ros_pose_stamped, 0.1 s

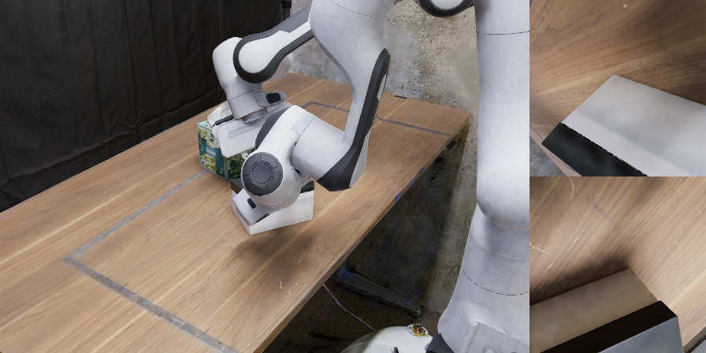R 556 64 108, -54 14 -83, -67 -66 33, 67. L 441 172 106, 29 -75 -60, 52 65 -56, 0. Camera -66 1006 701, 49 -72 -50, -83 -56 0
right_pose: {position: {x: 0.5557, y: 0.0642, z: 0.1079}, orientation: {x: 0.866, y: -0.408, z: -0.285, w: 0.054}}
right_gripper: {position: 0.0667}
left_pose: {position: {x: 0.4406, y: 0.1723, z: 0.1061}, orientation: {x: 0.190, y: 0.874, z: -0.373, w: 0.246}}
left_gripper: {position: 0.0000}

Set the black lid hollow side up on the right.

right_pose: {position: {x: 0.5539, y: 0.0668, z: 0.0956}, orientation: {x: 0.867, y: -0.406, z: -0.284, w: 0.056}}
right_gripper: {position: 0.0676}
left_pose: {position: {x: 0.4452, y: 0.1699, z: 0.0996}, orientation: {x: 0.191, y: 0.874, z: -0.374, w: 0.246}}
